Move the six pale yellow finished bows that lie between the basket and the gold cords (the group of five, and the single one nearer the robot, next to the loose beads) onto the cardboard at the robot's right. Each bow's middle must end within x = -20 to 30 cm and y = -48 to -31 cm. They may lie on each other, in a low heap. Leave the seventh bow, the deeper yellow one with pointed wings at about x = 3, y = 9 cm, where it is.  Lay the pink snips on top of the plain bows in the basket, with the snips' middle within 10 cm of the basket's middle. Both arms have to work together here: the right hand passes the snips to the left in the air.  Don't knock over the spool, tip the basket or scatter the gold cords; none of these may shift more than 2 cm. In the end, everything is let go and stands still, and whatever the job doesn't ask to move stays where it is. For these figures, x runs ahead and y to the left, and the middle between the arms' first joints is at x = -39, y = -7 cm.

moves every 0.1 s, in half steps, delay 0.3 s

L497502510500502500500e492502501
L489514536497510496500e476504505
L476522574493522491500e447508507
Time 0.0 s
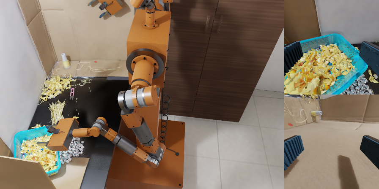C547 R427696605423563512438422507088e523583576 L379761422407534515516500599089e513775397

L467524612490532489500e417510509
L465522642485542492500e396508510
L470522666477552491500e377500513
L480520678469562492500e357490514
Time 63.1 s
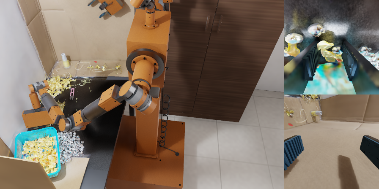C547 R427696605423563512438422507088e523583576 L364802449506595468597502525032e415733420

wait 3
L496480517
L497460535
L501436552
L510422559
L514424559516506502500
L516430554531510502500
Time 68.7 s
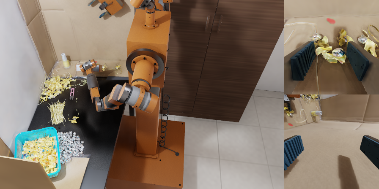C547 R427696605423563512438422507088e523583576 L413796587501565576600501497048e448749460

L480434456482502502500
L475422447468504504500
L468414446467506509494e451440523
L473410449467506509494e454430533
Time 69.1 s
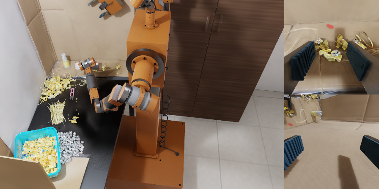C547 R427696605423563512438422507088e523583576 L411786579502572569600501496048e443745460

L475412453469506506492
L474416455469506506495
L485450478482502504500
L494482499
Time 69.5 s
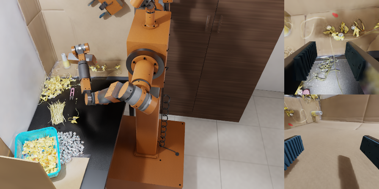C547 R427696605423563512438422507088e523583576 L407770569501586551600504491041e435735463

hold
hold
hold
hold
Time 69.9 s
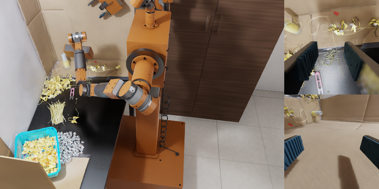C547 R427696605423563512438422507088e523583576 L405763568500589545599505489039e430727465

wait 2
L490508487498502502500e495504491
L463528455493508509500e481510468
L429552407484516518500e466514440
L400570362477520523500e453516412
L383578324469526526500e446514388
L374578289463530525500e444508370
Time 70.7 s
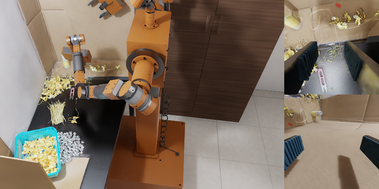C547 R427696605423563512438422507088e523583576 L398769557497592540598511483039e427728458

L377568269461532524500e448500358
L386554257458532520500e455492353
L404540259458530514500e466482359
L423524274461526509500e476478368
